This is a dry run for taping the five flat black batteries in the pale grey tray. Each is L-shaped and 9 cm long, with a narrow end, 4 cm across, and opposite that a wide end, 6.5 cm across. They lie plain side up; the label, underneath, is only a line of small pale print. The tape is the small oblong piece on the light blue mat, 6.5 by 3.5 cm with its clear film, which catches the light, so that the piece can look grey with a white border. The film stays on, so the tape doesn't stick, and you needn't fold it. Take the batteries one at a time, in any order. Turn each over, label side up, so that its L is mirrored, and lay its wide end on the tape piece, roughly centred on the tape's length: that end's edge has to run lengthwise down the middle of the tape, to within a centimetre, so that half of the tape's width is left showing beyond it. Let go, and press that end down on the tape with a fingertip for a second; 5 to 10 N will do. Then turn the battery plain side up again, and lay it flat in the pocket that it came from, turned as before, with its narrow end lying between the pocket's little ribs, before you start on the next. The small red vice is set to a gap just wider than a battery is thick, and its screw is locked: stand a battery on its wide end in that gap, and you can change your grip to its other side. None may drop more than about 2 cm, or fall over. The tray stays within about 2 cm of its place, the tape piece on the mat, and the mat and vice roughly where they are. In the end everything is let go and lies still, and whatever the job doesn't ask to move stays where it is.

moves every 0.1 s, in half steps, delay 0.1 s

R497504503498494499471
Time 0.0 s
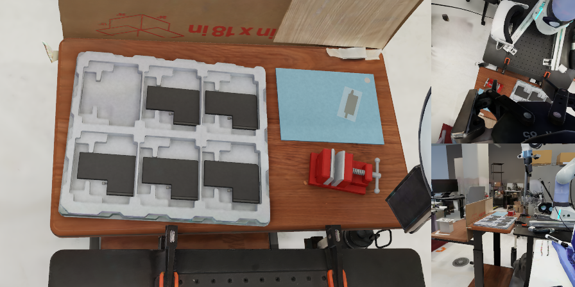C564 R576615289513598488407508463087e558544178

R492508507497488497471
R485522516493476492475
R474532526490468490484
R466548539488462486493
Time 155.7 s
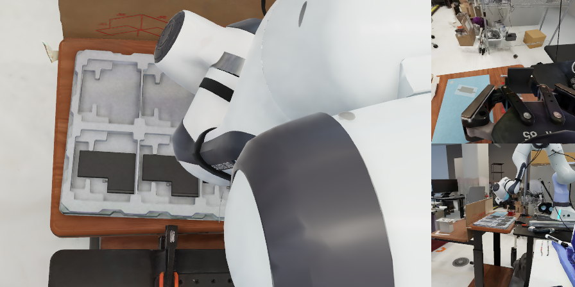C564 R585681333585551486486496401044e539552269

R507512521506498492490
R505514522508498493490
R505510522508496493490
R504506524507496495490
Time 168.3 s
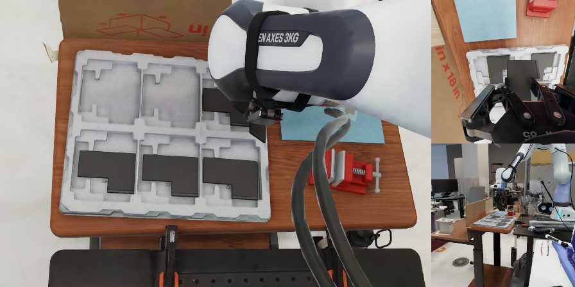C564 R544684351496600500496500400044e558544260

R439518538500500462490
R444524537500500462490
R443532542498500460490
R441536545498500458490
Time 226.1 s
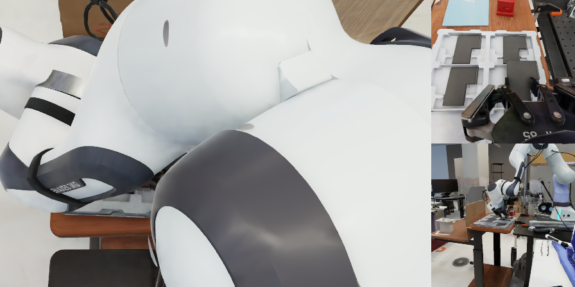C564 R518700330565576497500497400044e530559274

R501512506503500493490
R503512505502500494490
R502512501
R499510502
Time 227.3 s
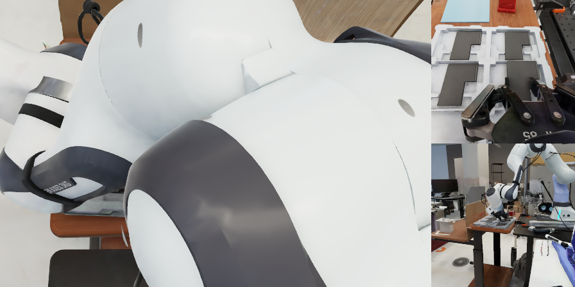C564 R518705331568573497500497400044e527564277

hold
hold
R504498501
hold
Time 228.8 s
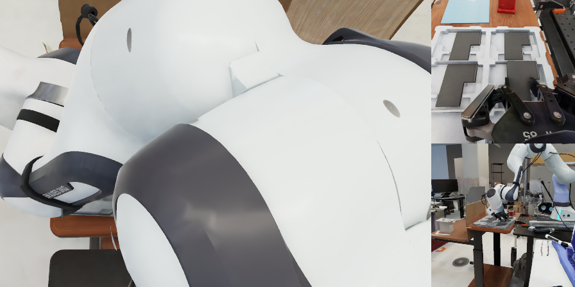C564 R518706330569572498499498400043e526565277

R493510502
R493510502
R493510502
R494508501
R497506500
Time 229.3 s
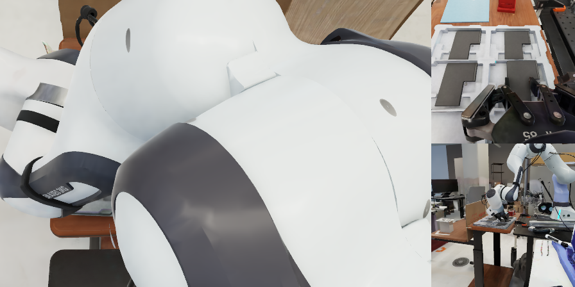C564 R518707330569572498499498400043e526565277

hold
hold
hold
hold
R500500500500500500514
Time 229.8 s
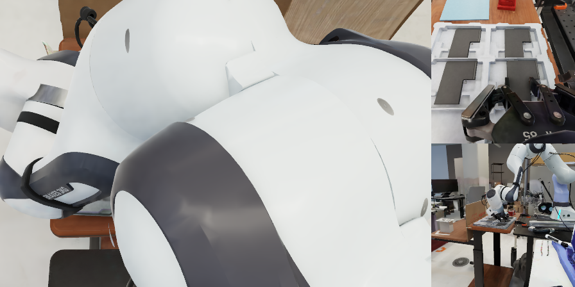C564 R517707330568573499500498400043e526565278

R500498500500500500514
R500496500500500500514
R500494500500500500508
R500480500
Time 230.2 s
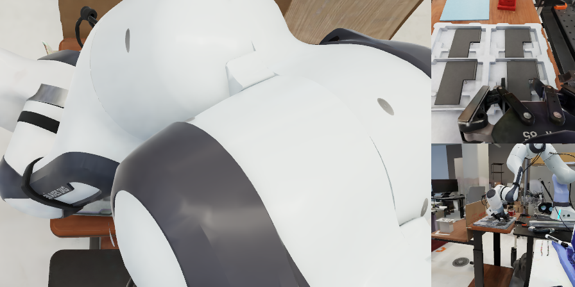C564 R517707330568573499499498400057e526565277

R500468500
R497458497
R494450495
R478456492
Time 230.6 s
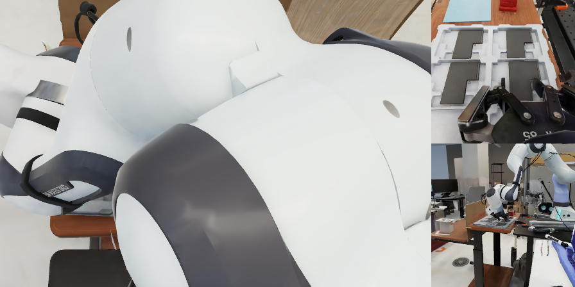C564 R517705332568574500500500400058e526564277

R463466486
R438474481496500499500
R417482479493502499500
R428486481493504499500
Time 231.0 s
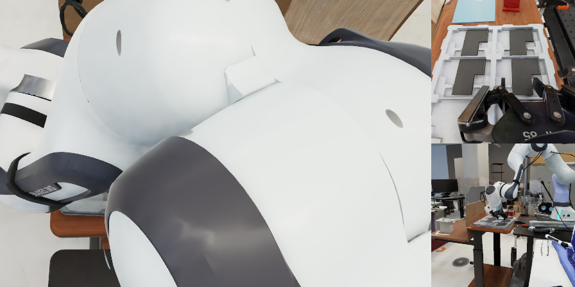C564 R511702333567574503502502400058e525563275

R424494483491506498500
R430500485491508498500
R443504485491508498500
R448506484493508497500
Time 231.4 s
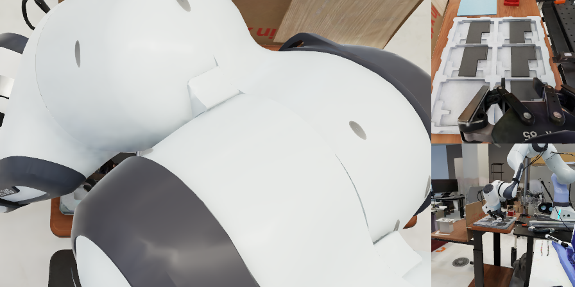C564 R500700333567575504502503400058e521565274

R454506484493508497500
R465510482493508497500
R477514481493508499500
R488520480493508499500
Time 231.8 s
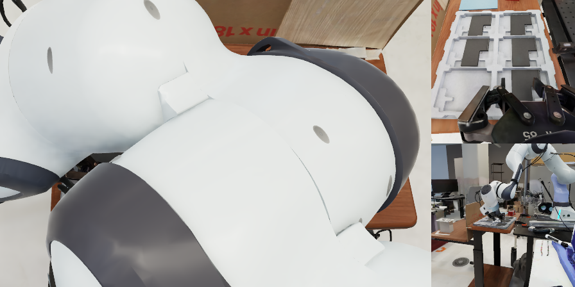C564 R494701334567574504503503400058e518568275

R493522479491508498500
R495524481493508499500
R495518483493508499500
R495518483493508499500
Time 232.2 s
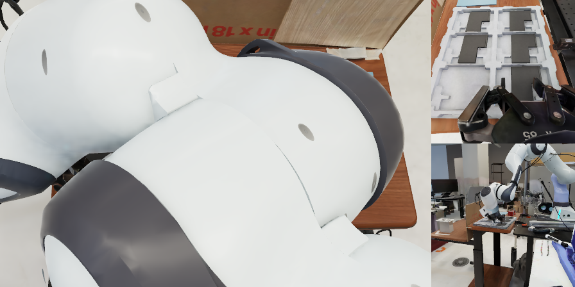C564 R494704333567574503502503400058e517570276

R494518485493506499500
R494516485494506501500
R496516486494506501500
R496514486496506499500
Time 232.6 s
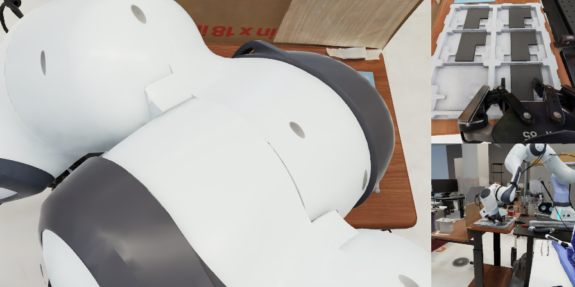C564 R494706333567574502501502400058e516572277

R494510488494506501500
R494508488494506501500
R494504488494504501500
R494504488494504501500
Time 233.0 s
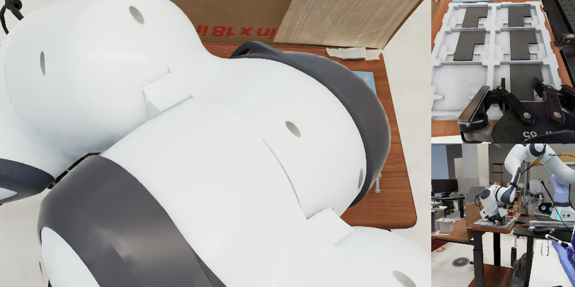C564 R494707333567574502501502400058e516573278

R494504488494504501500
R496504489494504501500
R495502491
R498500493
R499498494
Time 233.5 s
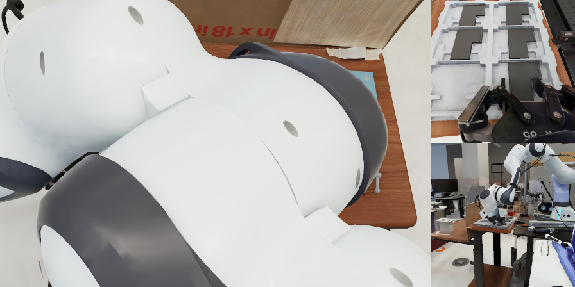C564 R493708332567574500499501400058e516573278

R501498496
R501498496
hold
hold
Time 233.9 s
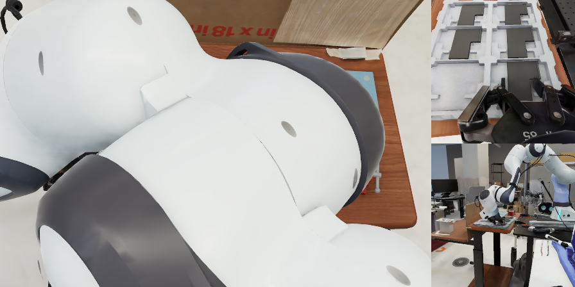C564 R493708331567574499499500400058e515574278

hold
hold
hold
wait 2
R502498501500500500460
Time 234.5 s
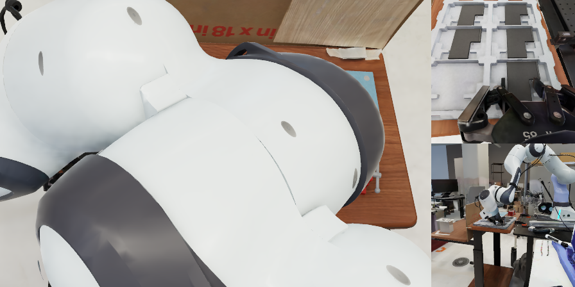C564 R493708331567574499499499400058e515574278

R501496498500500500460
R501496498500500500460
R500498500502500501460
R500498500502500501460
